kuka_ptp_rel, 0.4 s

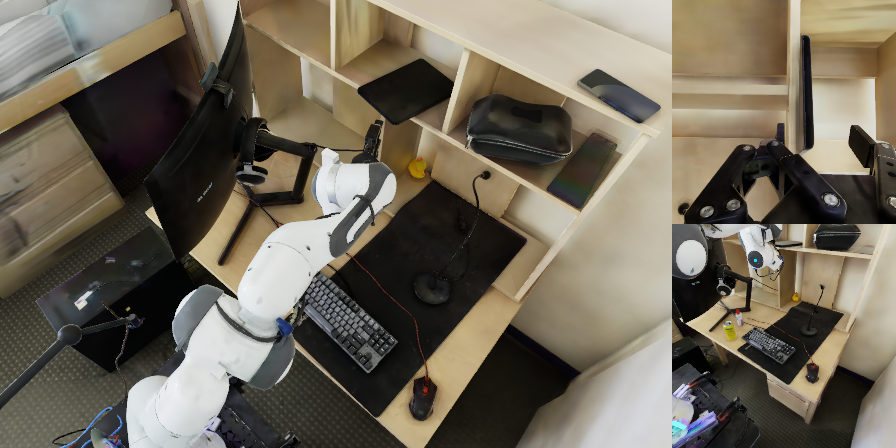R joints -27 32 46 -82 137 165 -72, 852 150 498, 90 43 -1, 1 0 100, 64. Camera 137 -360 1368, 41 38 -83, 68 -73 0

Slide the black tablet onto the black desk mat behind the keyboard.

PTP_REL {A1 7.51, A2 8.64, A3 -1.00, A4 13.46, A5 -9.70, A6 5.21, A7 5.24}
GRIP(54.5)
